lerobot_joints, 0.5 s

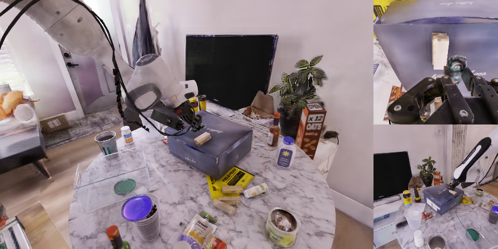R joints 29 30 -23 -122 41 179 -22, 680 -7 200, 50 -9 -86, 15 99 -2, 25. Camera 151 -423 575, 66 58 -47, 63 -77 -7
{"j1.pos": 28.8, "j2.pos": 29.7, "j3.pos": -23.4, "j4.pos": -122.1, "j5.pos": 41.2, "j6.pos": 179.5, "j7.pos": -22.4, "grip.pos": 29}

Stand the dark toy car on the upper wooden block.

{"j1.pos": 27.8, "j2.pos": 30.0, "j3.pos": -22.3, "j4.pos": -121.7, "j5.pos": 41.6, "j6.pos": 180.1, "j7.pos": -23.7, "grip.pos": 10}
